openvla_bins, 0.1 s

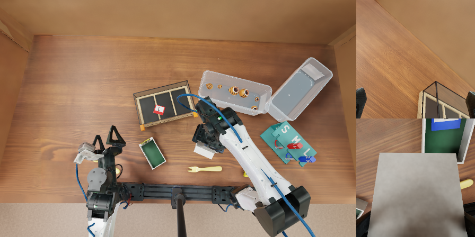R 111 96 713, -7 38 92, 92 38 -9, 70. L -277 59 688, -22 -90 38, 77 -40 -50, 94. Camera 862, 0 -20 -98

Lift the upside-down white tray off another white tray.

124 129 128 115 124 131 158 128 128 128 128 128 128 255
